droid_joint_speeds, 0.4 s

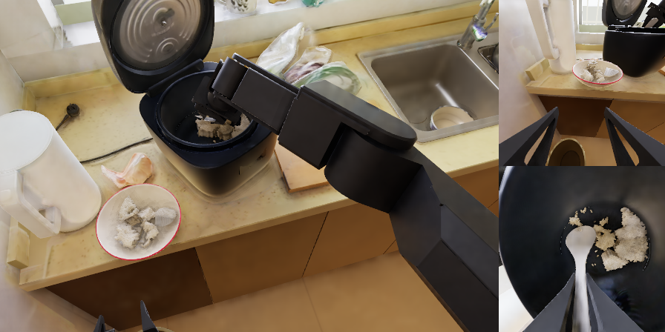R joints -75 -4 67 -32 -111 -56 39, 666 9 158, 33 28 -90, -49 -77 -42, 15. L joints -28 1 10 119 4 -5 -15, 307 253 89, 97 7 -24, 7 -100 0, 70. Camera 113 71 773, 54 -15 -83, -27 -96 0

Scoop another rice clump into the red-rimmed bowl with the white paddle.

[-0.01, 0.00, 0.02, -0.02, -0.01, -0.04, 0.12, 1.00, 0.00, 0.00, 0.00, 0.00, 0.00, 0.00, 0.00, 0.30]
